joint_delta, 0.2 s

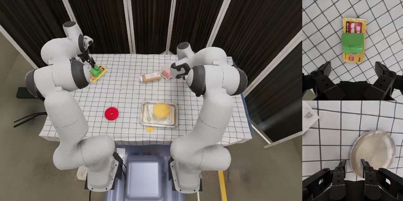R joints -11 31 11 -113 -32 139 -24, 610 -299 60, 0 -26 -97, 3 -97 26, 28. L joints 17 29 -3 -99 2 127 2, 645 416 150, 0 -1 -100, -56 -83 1, 85. Camera -155 -32 1107, 47 0 -88, 2 -100 1

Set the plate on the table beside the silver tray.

R502525485498485529509499 L500500500500500500500499
